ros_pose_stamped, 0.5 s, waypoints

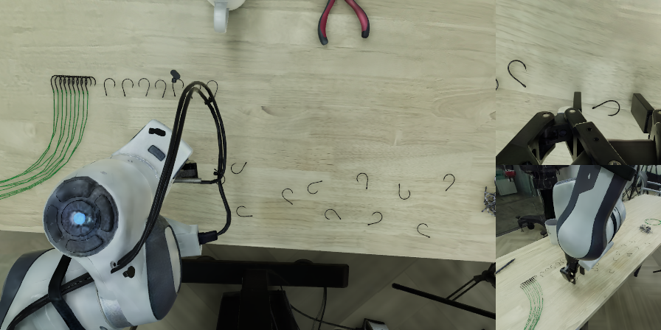R 527 141 18, -3 -1 -100, -11 99 -1, 54. Camera 645 -10 751, -15 2 -99, 1 -100 -2
pose: {position: {x: 0.5266, y: 0.1415, z: 0.0178}, orientation: {x: 0.055, y: -0.998, z: 0.004, w: 0.017}}
gripper: {position: 0.0539}

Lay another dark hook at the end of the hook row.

pose: {position: {x: 0.5362, y: 0.1441, z: 0.0126}, orientation: {x: 0.069, y: -0.998, z: 0.000, w: 0.002}}
gripper: {position: 0.0541}
